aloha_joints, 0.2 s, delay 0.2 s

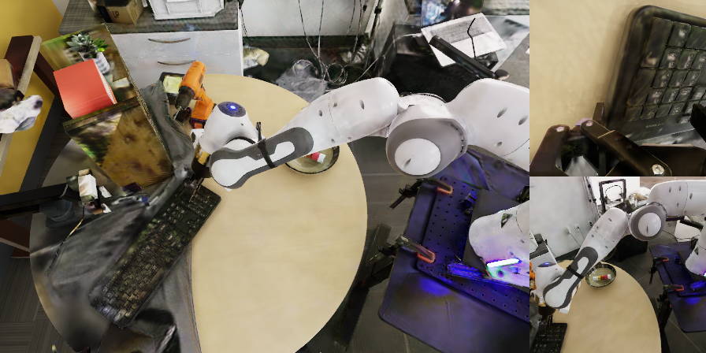R joints -4 86 25 -50 2 150 -13, 814 196 29, 27 42 -87, -15 91 39, 87. Camera 431 450 915, 21 -41 -89, -89 -45 0
[-0.066, 1.499, 0.442, -0.873, 0.027, 2.621, -0.228, 1.00]

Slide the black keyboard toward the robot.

[-0.170, 1.598, 0.636, -0.866, 0.018, 2.781, -0.640, 1.00]
